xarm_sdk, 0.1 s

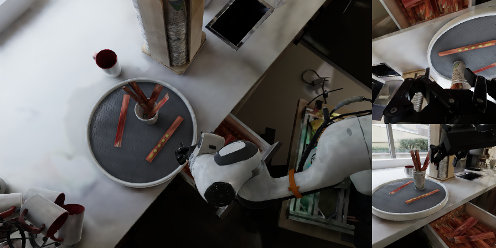R 546 88 203, 29 -47 -83, 73 67 -13, 71. Camera 524 262 1131, 6 -23 -97, -97 -26 0
arm.set_servo_cartesian([545.6, 87.9, 202.8, -170.9, 32.6, 137.8])
arm.set_gripper_position(715)

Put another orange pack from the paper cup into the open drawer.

arm.set_servo_cartesian([574.6, 79.8, 226.3, -178.4, 37.2, 122.0])
arm.set_gripper_position(710)
